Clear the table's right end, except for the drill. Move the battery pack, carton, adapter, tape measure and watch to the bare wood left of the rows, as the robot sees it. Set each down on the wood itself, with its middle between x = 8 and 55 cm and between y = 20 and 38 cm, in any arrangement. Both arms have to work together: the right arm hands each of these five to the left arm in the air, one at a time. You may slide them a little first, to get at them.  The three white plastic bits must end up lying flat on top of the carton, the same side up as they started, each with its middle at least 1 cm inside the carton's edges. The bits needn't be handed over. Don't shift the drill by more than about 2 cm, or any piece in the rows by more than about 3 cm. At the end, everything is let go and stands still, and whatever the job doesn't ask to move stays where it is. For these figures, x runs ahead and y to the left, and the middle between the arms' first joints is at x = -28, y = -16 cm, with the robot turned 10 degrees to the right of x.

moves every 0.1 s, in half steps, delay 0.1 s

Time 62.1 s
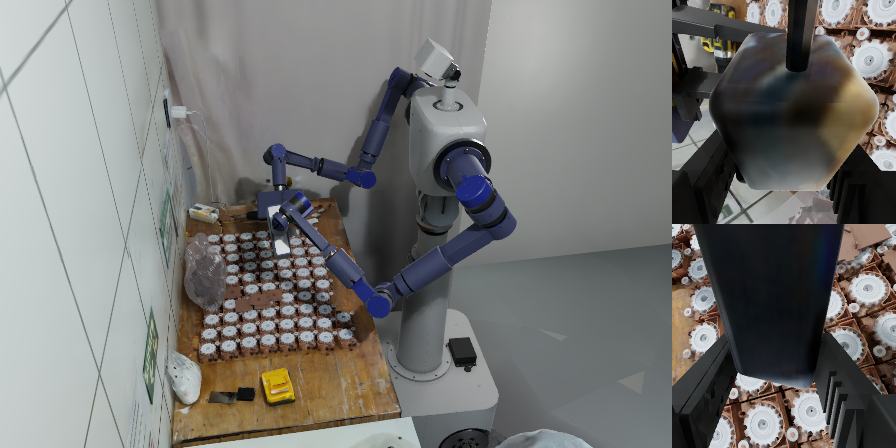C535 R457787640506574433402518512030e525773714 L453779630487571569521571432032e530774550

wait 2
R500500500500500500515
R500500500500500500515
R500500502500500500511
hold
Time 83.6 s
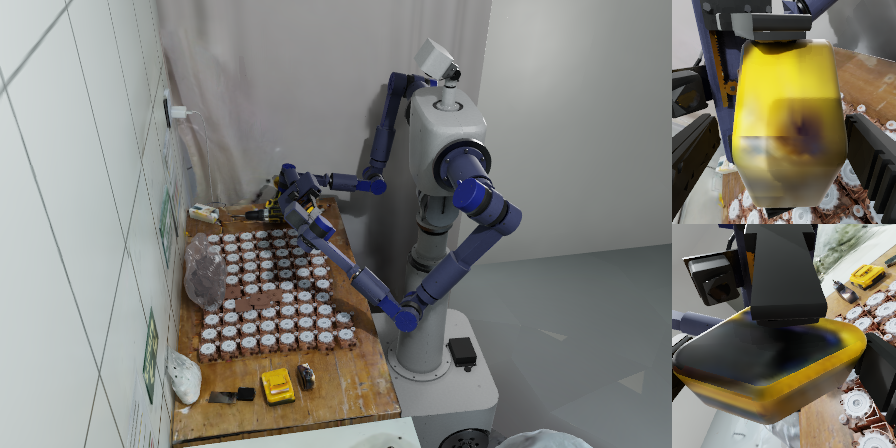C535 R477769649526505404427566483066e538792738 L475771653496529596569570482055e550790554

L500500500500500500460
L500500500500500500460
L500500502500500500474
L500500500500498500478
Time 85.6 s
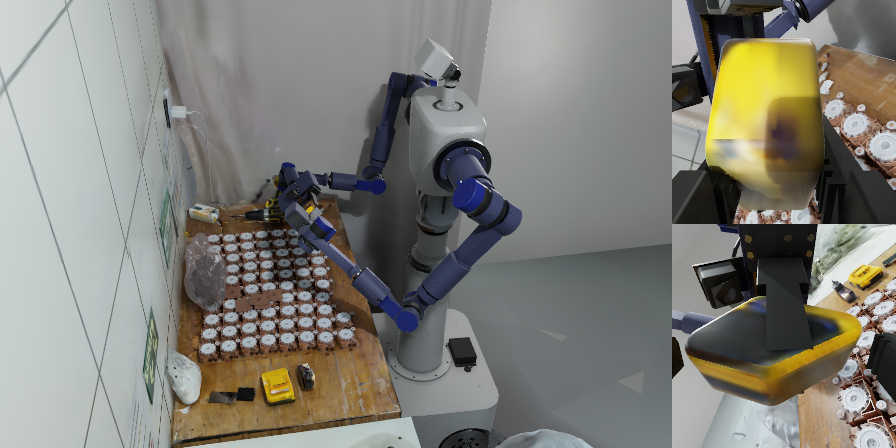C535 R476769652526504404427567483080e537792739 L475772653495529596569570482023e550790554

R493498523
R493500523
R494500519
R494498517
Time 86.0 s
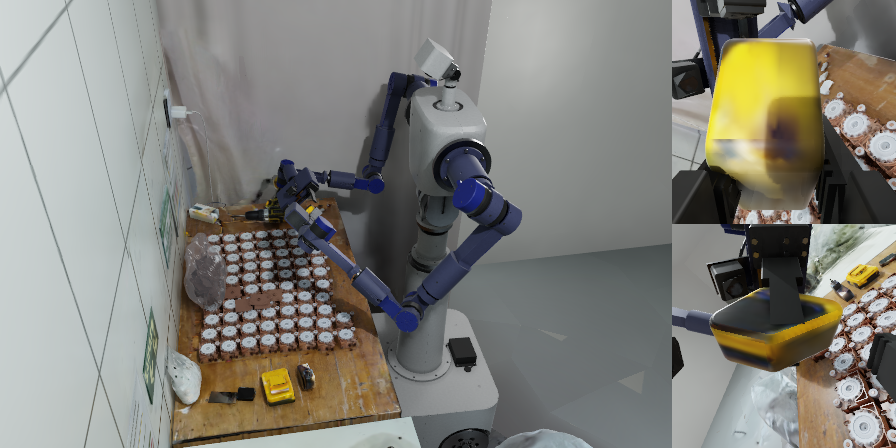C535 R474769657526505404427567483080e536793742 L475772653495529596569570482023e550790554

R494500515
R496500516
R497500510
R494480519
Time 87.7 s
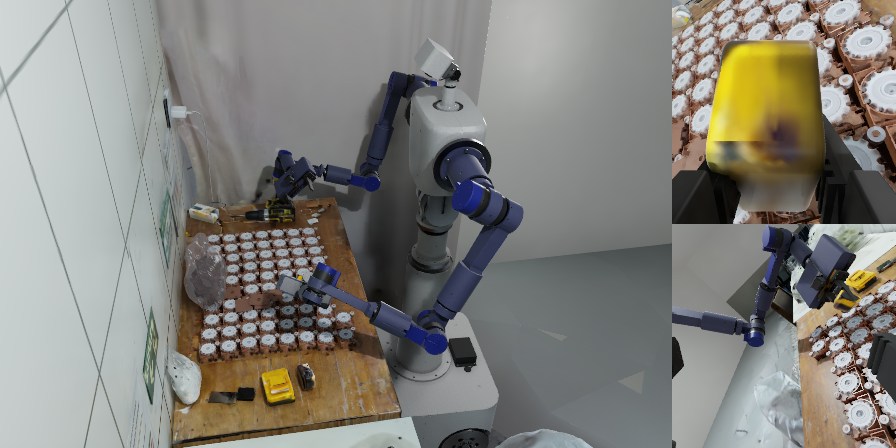C535 R472763665526504404427566483080e533792745 L473804586480562576593536496023e567792534

L567548308477468467490e554486444
L607548242469454456490e572478427
L615532257470456460490e570474431
L576510359485474476490e541482460
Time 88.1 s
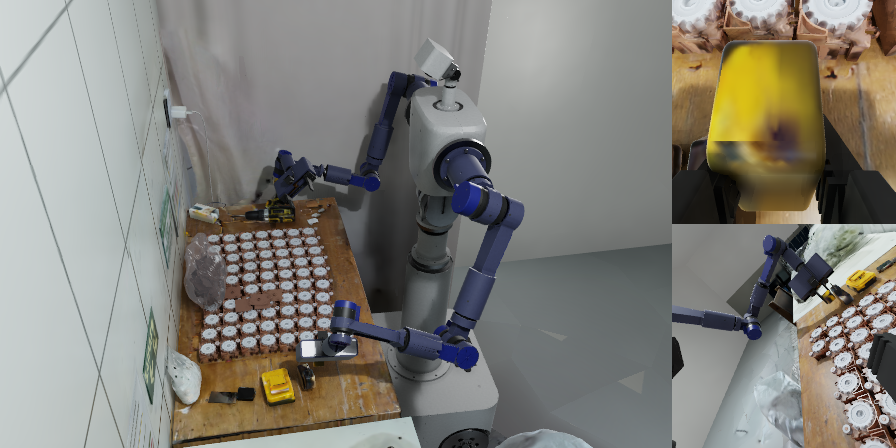C535 R472763665526504404427566483080e533792745 L491815535480581555597509521023e581788519

L528502447495490491490e514492483
L505500490
hold
hold
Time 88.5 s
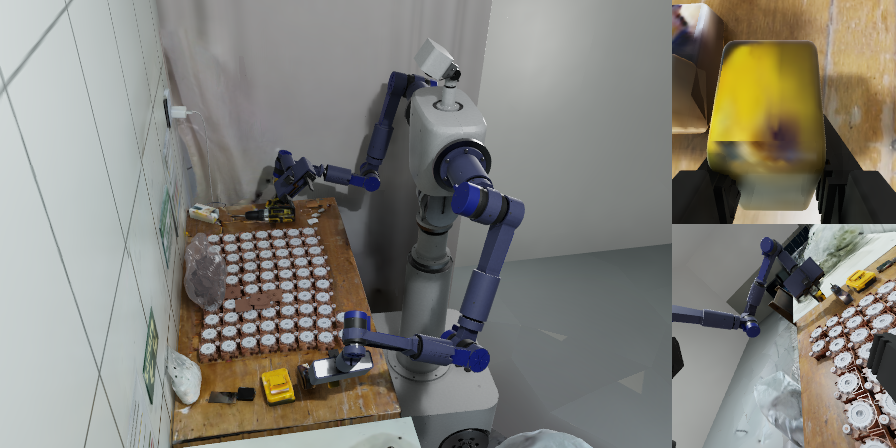C535 R472763665526504404427566483080e533792745 L497816523482585550596503528023e585786515

hold
L500504500
L500506500
L500506500
L500506500
L500506500
L500506500
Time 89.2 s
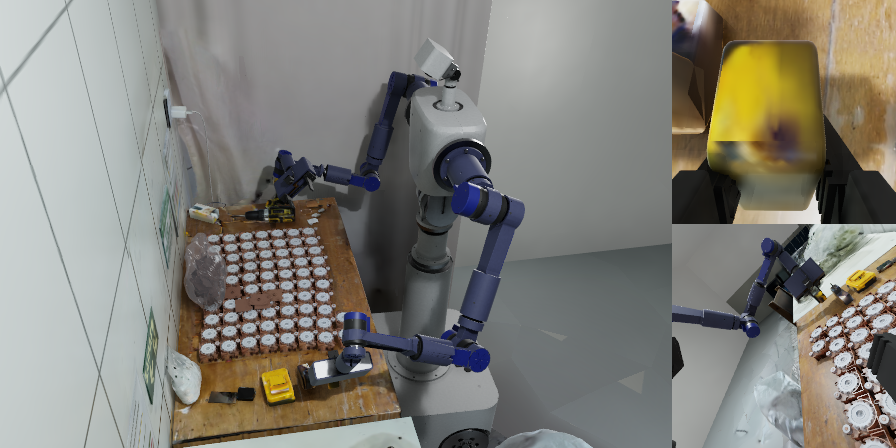C535 R472763665526504404427566483080e533792745 L497817523482585550596503529023e586787515

L500508500
L500508500
L500506500
L500506500
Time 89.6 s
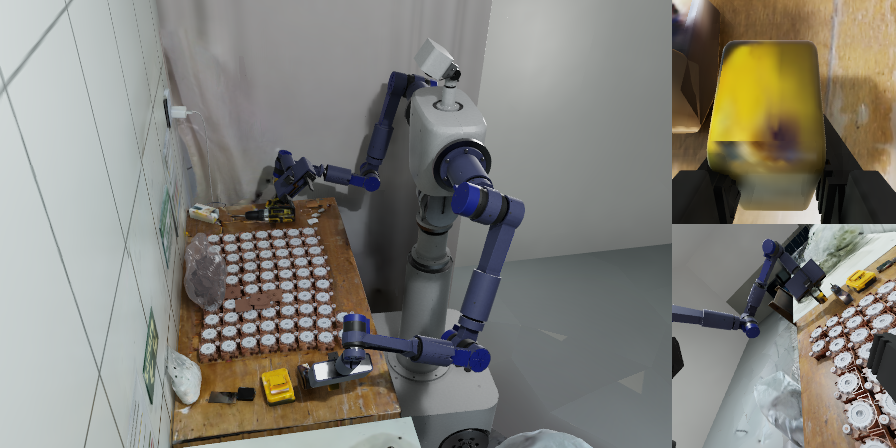C535 R472763665526504404427566483080e533792745 L497819523482585550596503529023e586787515

L500506500
L500506500
L500506500
L500508500
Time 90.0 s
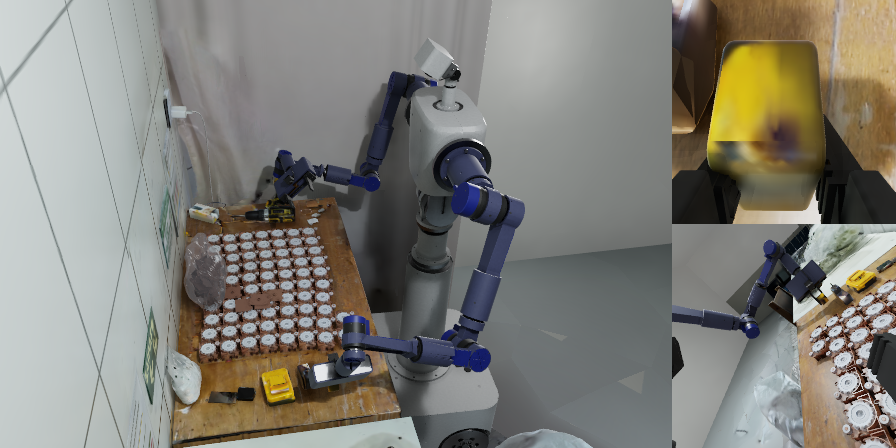C535 R472763665526504404427566483080e533792745 L497820523482585550596503529023e586787516

L500508500
L500506500
L500506500
L500506500
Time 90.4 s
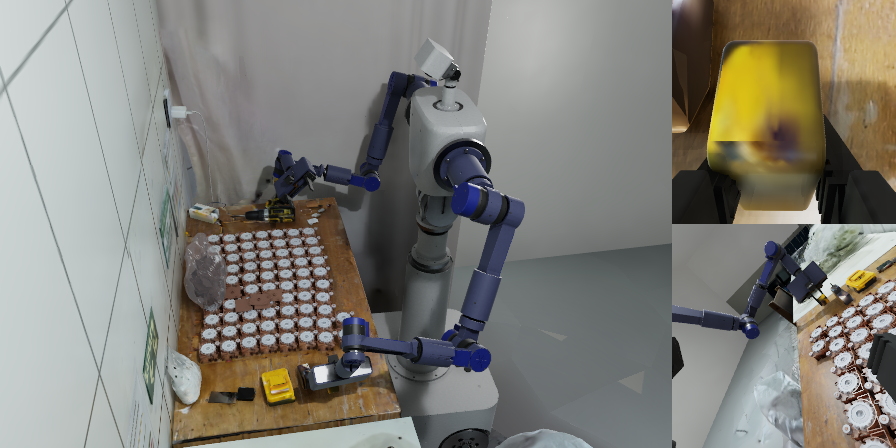C535 R472763665526504404427566483080e533792745 L497821523482585550596503529023e587787516

L500506500
L500506500
L502506500
L500506500
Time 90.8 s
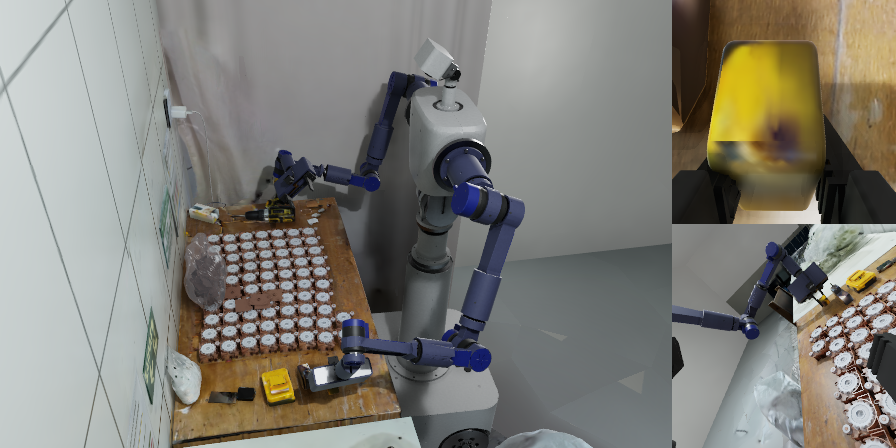C535 R472763665526504404427566483080e533792745 L497822523482585550596503529023e587787516

L500504500
L500504500
L500506500
L500504500
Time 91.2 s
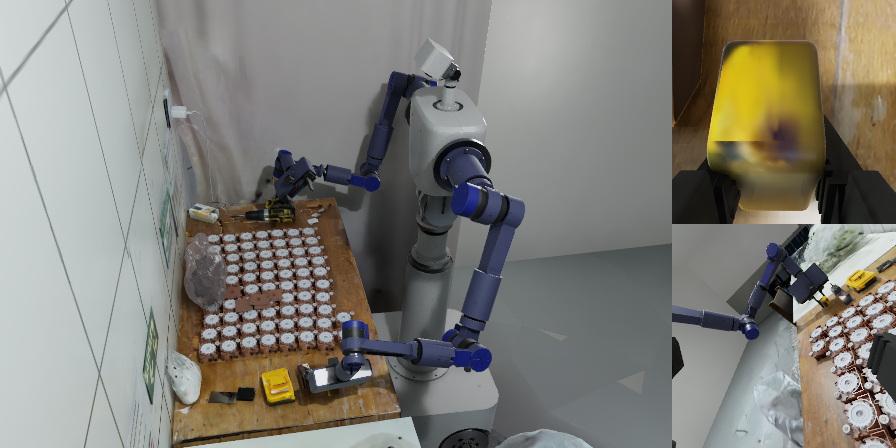C535 R472763665526504404427566483080e533792745 L497824522482585550596503529023e587788516

L500504500
L500506500
L500504500
L500504500
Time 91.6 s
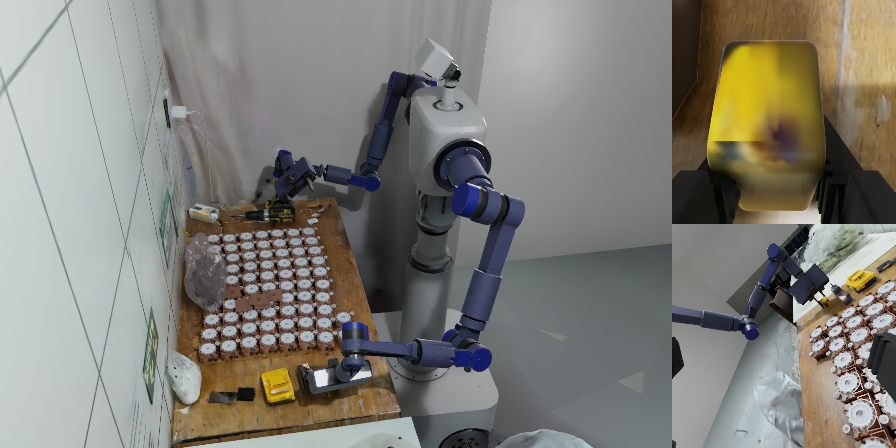C535 R472763665526504404427566483080e533792745 L497825522482585550596503529023e587788517

L500506500
L500504500
hold
hold
L500498500
L500496500
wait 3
L500498500500500500523
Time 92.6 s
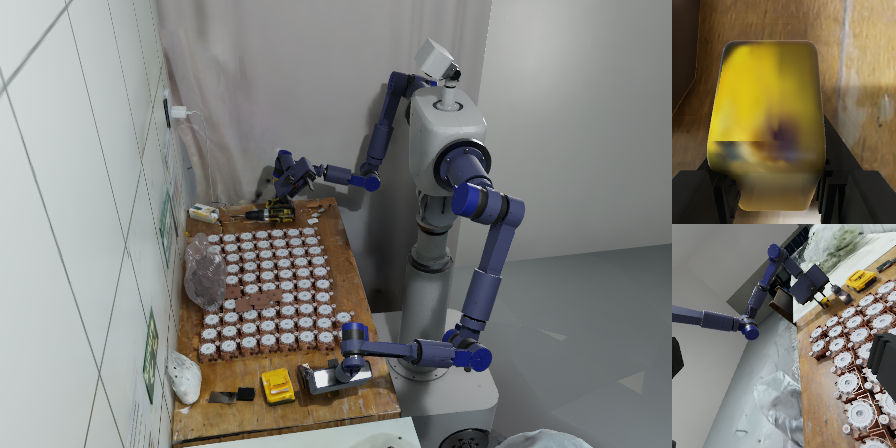C535 R472763665526504404427566483080e533792745 L497825523482585550596503529023e587788517

L502500500500500500523
L502500500500500500517
hold
hold
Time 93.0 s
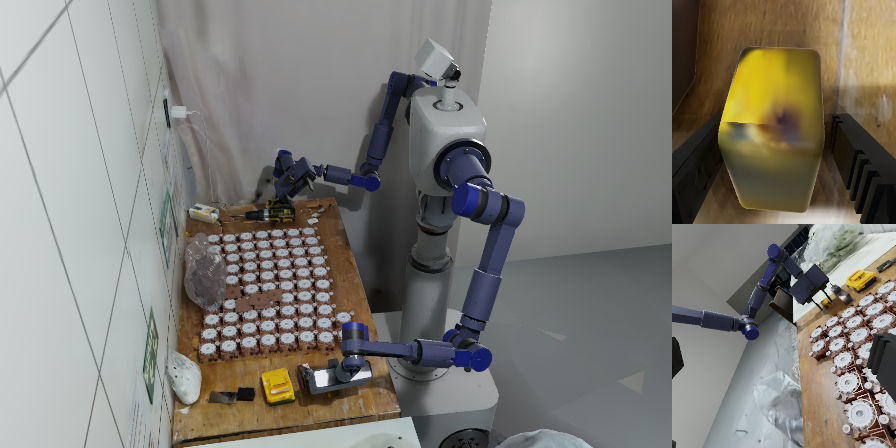C535 R472763665526504404427566483080e533792745 L497825523482585550596503528044e587788517

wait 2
L500464500
L500426500
L498414498500500500538
L498414498500500500538
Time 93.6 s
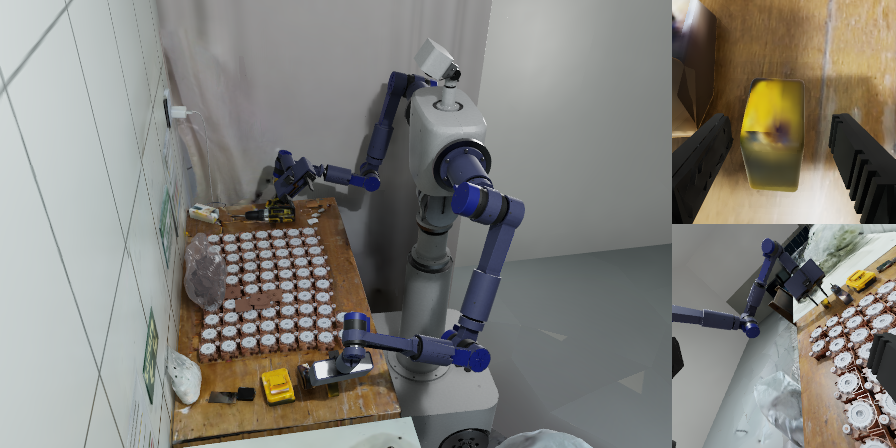C535 R472763665526504404427566483080e533792745 L498815523483585550596502528050e585786515

L498450500500500502525
L498488500500500502509
hold
hold
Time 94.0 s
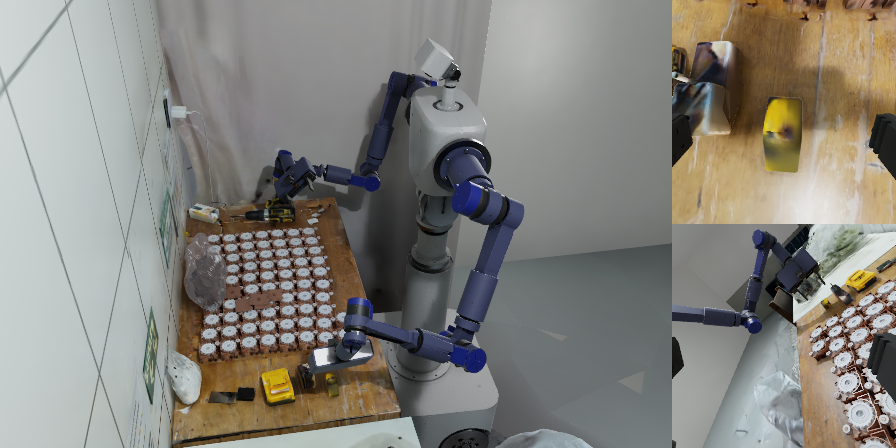C535 R472763665526504404427566483080e533792745 L497806523482585550596503528081e582785513

hold
R498500502504500500500e494498499
R487496509516506502500e486494500
R470490519528514503500e474488499
R452486533540524504500e464482500
R436478547546534505500e456478499
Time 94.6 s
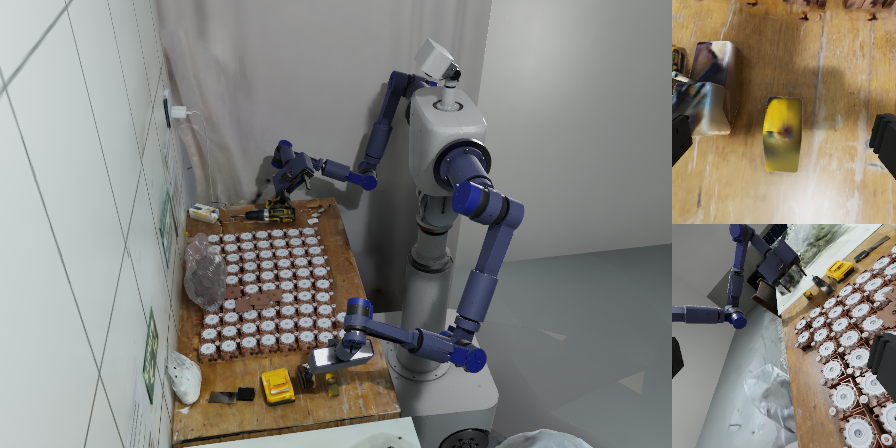C535 R468763668519519404426567499080e529790745 L497806523482585550596503528081e582785513

R424468566546546503500e452474499
R417458581542556501500e452472499
R417450592534562500500e454472501
R427444597524564501500e460474502
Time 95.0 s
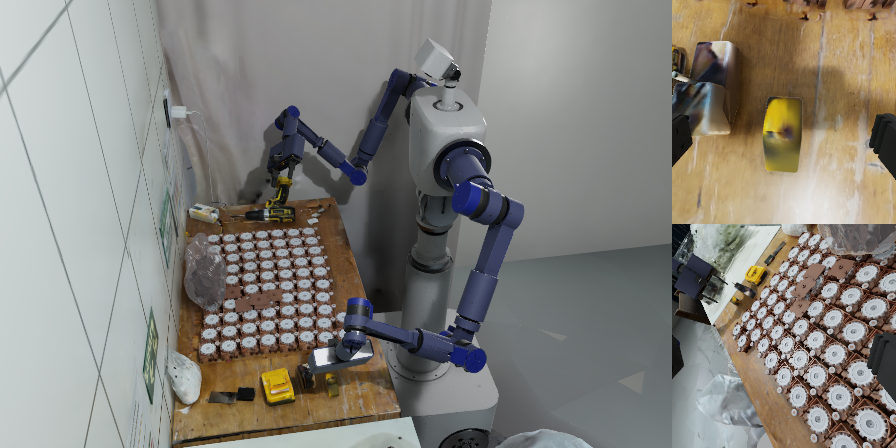C535 R452756682485549414435560546080e520785745 L497806523482585550596503528081e582785513

R442444592516558502500e466476500
R460452574508546501500e474480499
R477470546504528500500e484488500
R492488517502510500500e492494501
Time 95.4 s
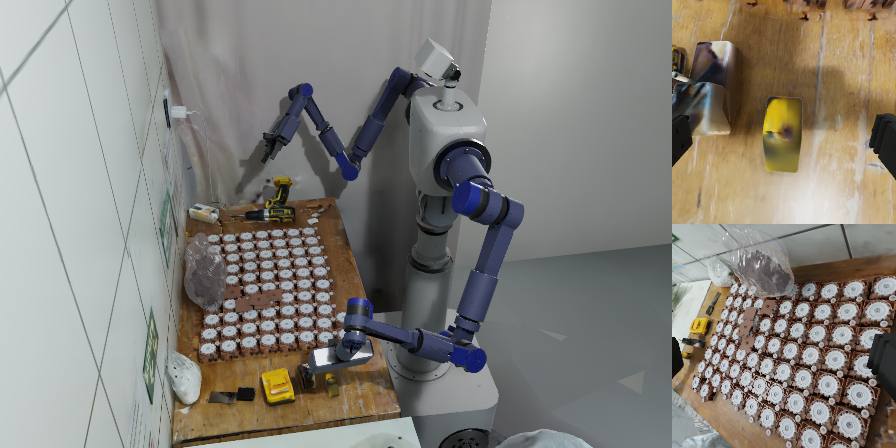C535 R441745699455558431458554573080e514781745 L497806523482585550596503528081e582785513

R497498506
hold
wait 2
R490504501500504498500e498498500
R466516502501510492500e496496500
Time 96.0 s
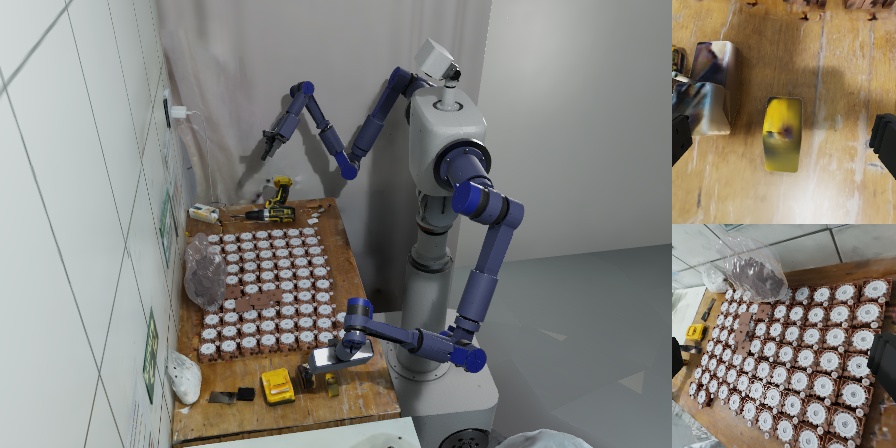C535 R440745700454558433460554574080e513780745 L497806523482585550596503528081e582785513

R437536505502520486500e492492499
R411558508504530480500e490490501
R392582512509538477500e486486500
R387600520515542477500e484484500
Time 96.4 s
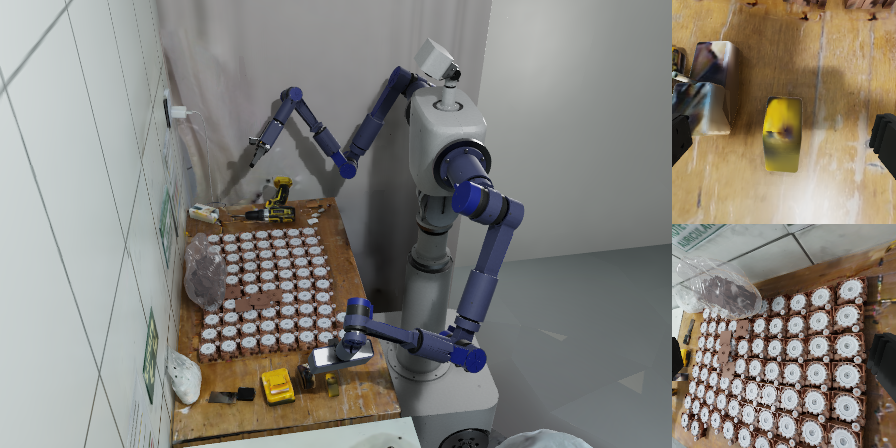C535 R424755702450565443482556581080e511778745 L497806523482585550596503528081e582785513

R386618530523544478500e482482500
R391628542530544483500e480480500
R402630554535542490500e482480500
R417624561539536494500e482480500
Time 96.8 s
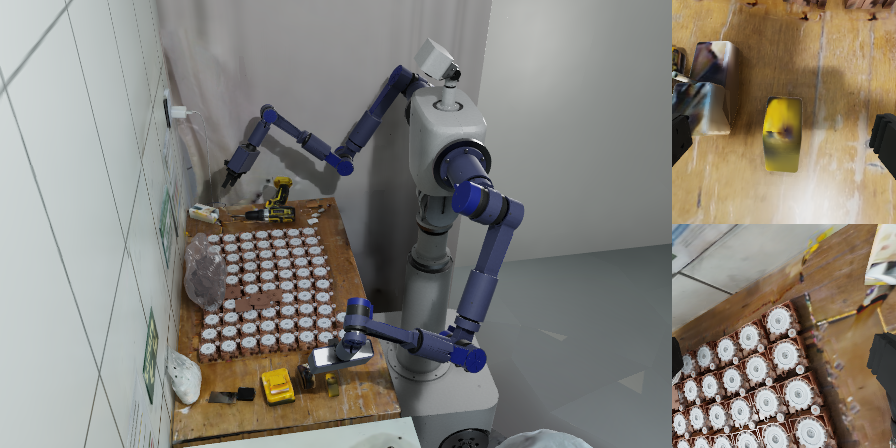C535 R400781709446580475518541590080e507775745 L497806523482585550596503528081e582785513

R429608565542530501500e482480500
R440588566542522505500e484482502
R451570561540516506500e484482502
R462552552533510508500e488486501
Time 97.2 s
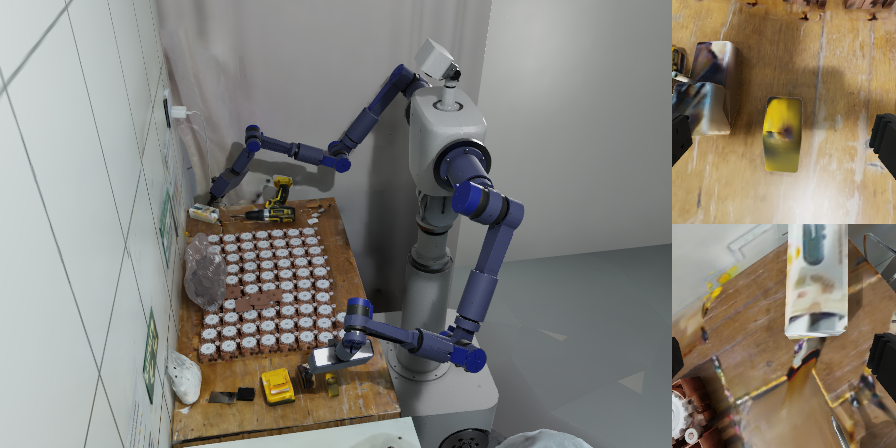C535 R385803723444582511537513592080e504771745 L497806523482585550596503528081e582785513

R474534539525504507500e492490501
R485516523514502504500e494494499
R493504507e496494500
hold
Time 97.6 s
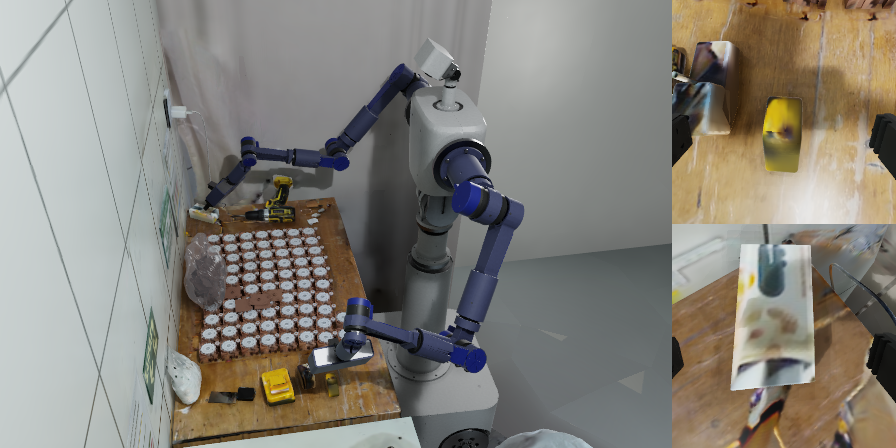C535 R380810730441577526540500591080e502769745 L497806523482585550596503528081e582785513

hold
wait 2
R492508503500502500495
R481516504500502500495
R477516504
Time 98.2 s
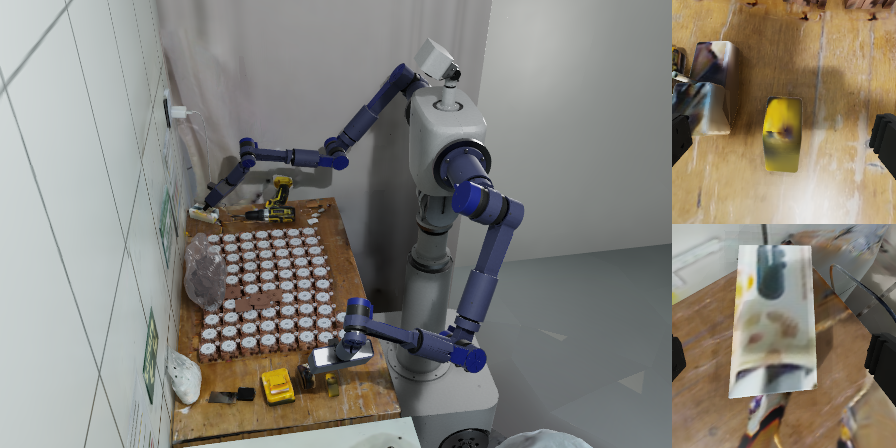C535 R379811730441577526541500591077e502768745 L497806523482585550596503528081e582785513

R488508501
R490510503
R485518506
R483520508
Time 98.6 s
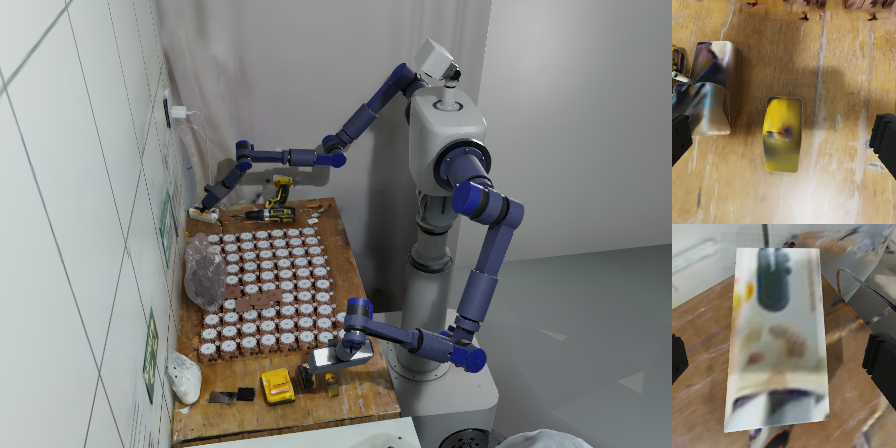C535 R376814731441577526541500591076e499765745 L497806523482585550596503528081e582785513

R483520508
R483520508
R485520506
R487516507
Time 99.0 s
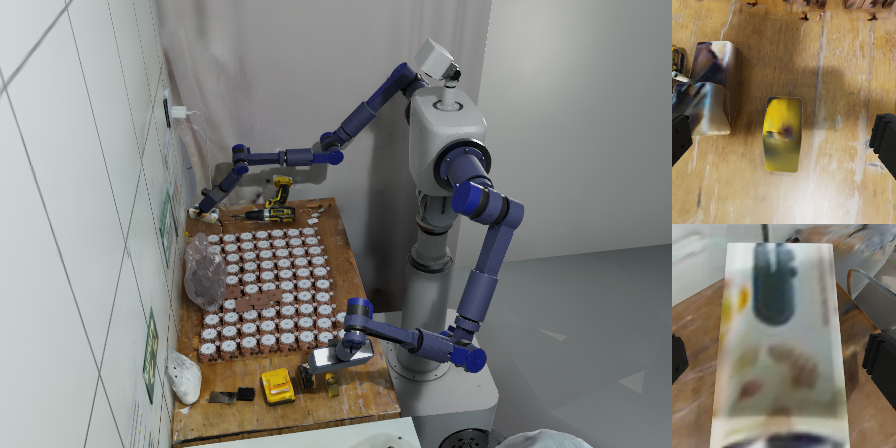C535 R372819732441577526541500591076e497762745 L497806523482585550596503529081e582785513

R487514507
R492508503500500500460
R498500502500500500460
R500498500500500500460
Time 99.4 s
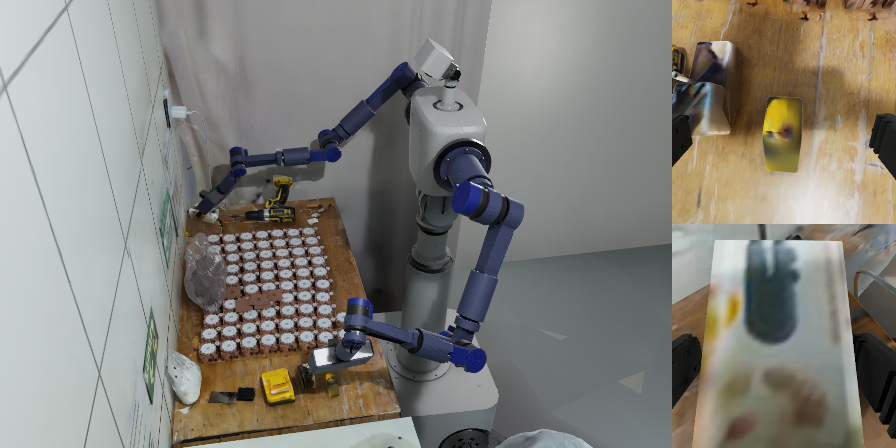C535 R370821733441577526541500591057e495760744 L497806523482585550596503529081e582785513

R500500500500500500460
R500500500500500500460
R500500500500500500460
R514462498
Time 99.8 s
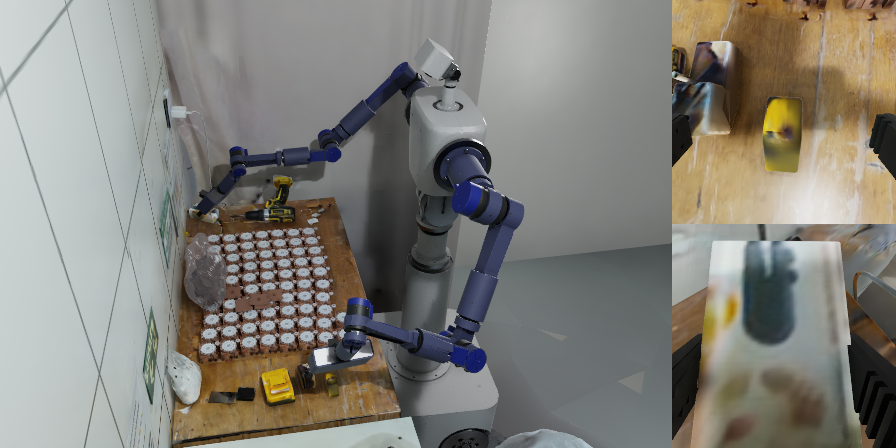C535 R370821733441577526541500591051e495760744 L497806523482585550596503529081e582785513

R529424493
R533416492
R535416492
R521454496
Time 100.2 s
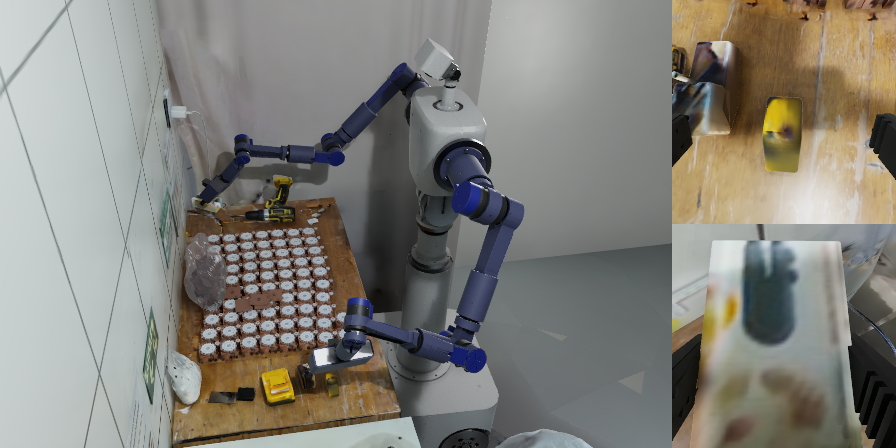C535 R376805732441576526541500591051e498764745 L497806523482585550596503529081e582785513

R504492498
hold
hold
hold
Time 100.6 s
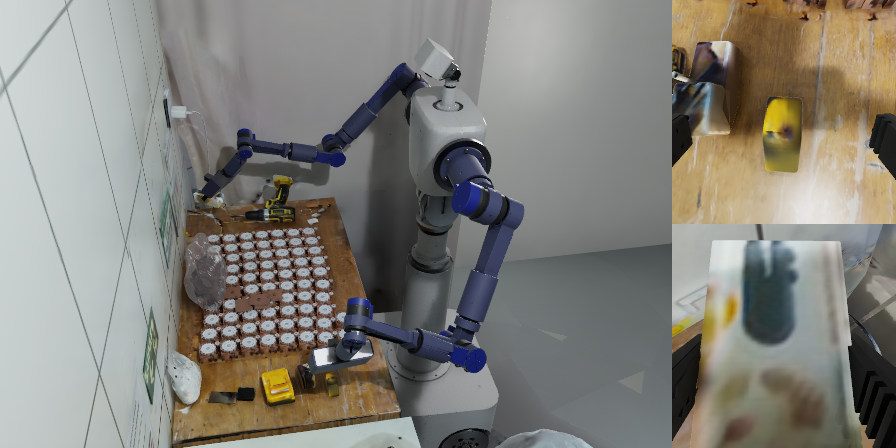C535 R377802732441577526541500591051e499766745 L497806523482585550596503529081e582785513

hold
R505500492500498500490e502502498
R515502471500490496490e508508497
R530504443501478494490e515516496
R548504415499468492490e523524494
R564506390499458490490e529528491
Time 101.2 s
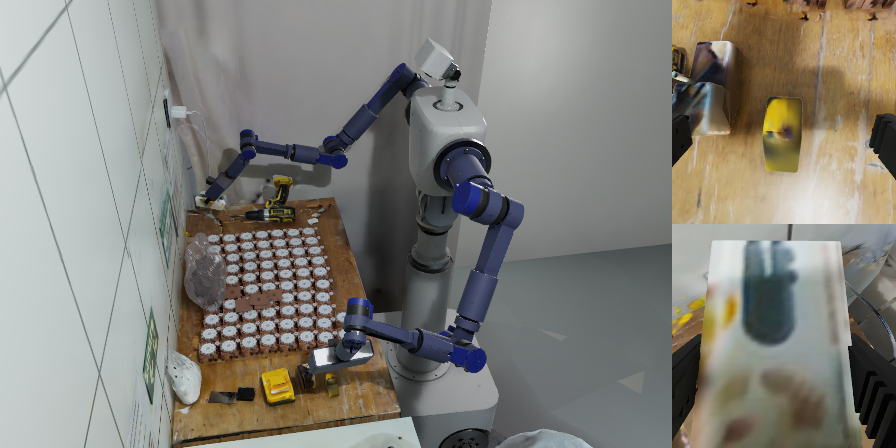C535 R382802724441578520530499595051e502768745 L497806523482585550596503529081e582785513

R584502372499450490490e535534490
R606498357497442490490e542536488
R626494347497434490490e545538489
R646486343497428492490e550538487
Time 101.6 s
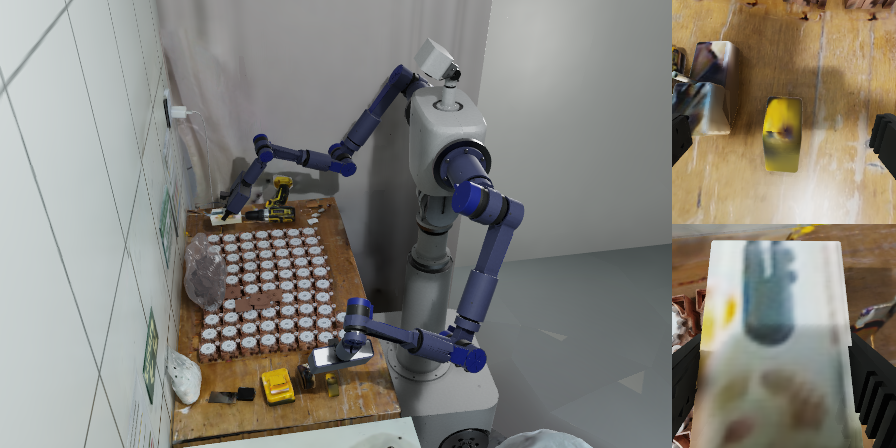C535 R402802695444583495489498599051e510775743 L497806523482585550596503529081e582785513

R662478349494424495490e551536490
R674470362494424499490e553536492
R683462377494424501490e553532490
R683458395491426505490e551528490
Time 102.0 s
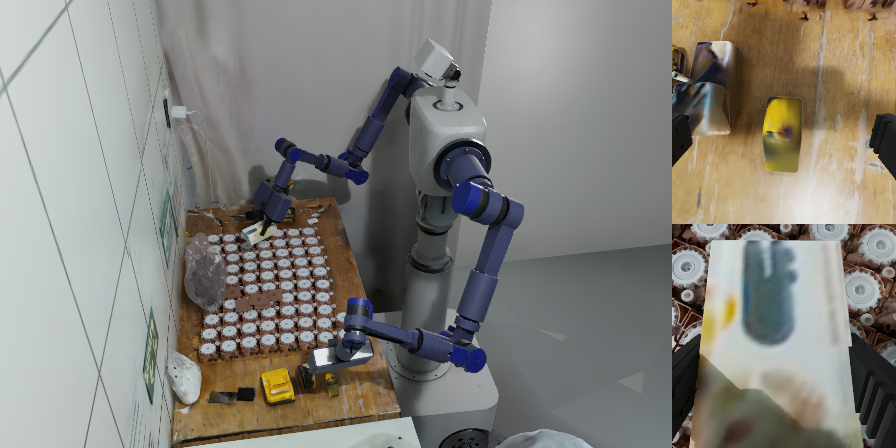C535 R437796664458583464436501577051e520783741 L497806523482585550596503529081e582785513

R672456414491432507490e547524493
R654458436491442507490e539518492
R628464456491452507490e533514494
R596472470493464505490e525510495
